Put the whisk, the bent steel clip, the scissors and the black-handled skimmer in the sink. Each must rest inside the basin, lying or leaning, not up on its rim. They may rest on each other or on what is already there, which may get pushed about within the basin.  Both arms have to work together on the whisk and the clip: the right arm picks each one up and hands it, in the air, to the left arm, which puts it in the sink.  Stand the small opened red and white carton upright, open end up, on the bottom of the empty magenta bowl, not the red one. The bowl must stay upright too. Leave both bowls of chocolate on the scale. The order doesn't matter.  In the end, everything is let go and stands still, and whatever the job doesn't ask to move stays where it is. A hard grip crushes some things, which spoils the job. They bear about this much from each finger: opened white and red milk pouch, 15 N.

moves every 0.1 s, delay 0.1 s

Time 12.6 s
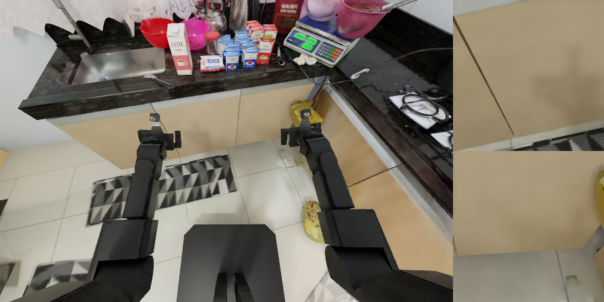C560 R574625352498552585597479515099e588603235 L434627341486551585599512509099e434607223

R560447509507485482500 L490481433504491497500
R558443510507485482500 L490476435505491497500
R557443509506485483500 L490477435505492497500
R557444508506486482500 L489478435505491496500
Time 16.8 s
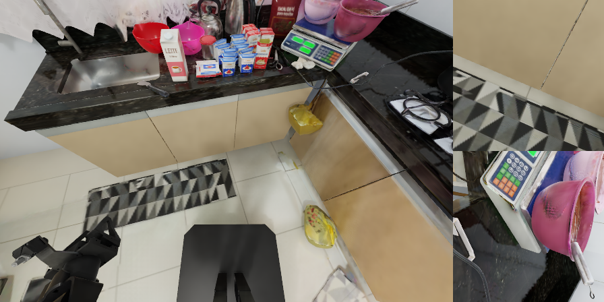C560 R653542357478548585492412547065e645527243 L418608260462552577581478555054e447568149

B520504496
B520504496
B520504496
B520504495
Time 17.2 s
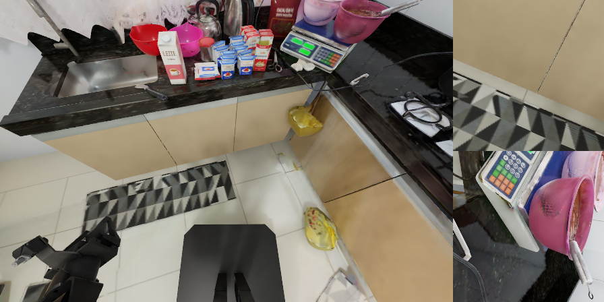C560 R651541356477548585491412547065e645527242 L418608257461552576580478556054e447568146

B520505495
B520505495
B520505496
B520504496
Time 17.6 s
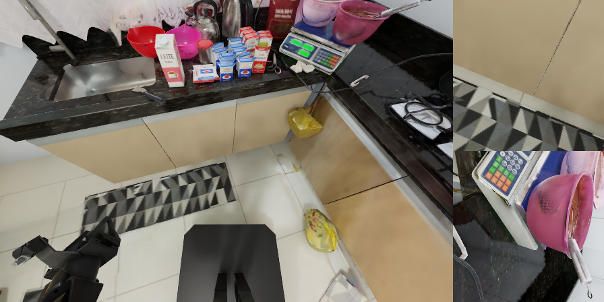C560 R650540355478548585492412547065e642526241 L415607259462552577581478555054e443567148

B521504496
B521504496
B521504496
B520504495
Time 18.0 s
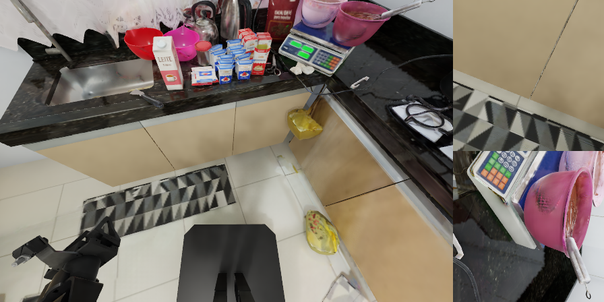C560 R651542359477548585491412547065e645528245 L417608260461552576580478556054e447569149

B520504496
B520504496
B520504495
B520504495
